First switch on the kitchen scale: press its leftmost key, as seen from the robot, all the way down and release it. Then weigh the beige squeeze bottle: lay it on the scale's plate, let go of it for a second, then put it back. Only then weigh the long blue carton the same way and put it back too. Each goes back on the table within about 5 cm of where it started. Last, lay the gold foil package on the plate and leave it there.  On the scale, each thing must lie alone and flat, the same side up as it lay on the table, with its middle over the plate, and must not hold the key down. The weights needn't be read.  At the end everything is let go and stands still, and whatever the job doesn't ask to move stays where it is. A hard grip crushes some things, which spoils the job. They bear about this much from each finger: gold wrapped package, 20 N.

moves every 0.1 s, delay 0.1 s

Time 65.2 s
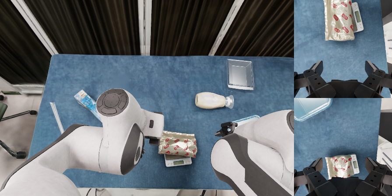C568 R563681279481598502486500401085e563547185 L500682288519598497486500401085e450547207

done
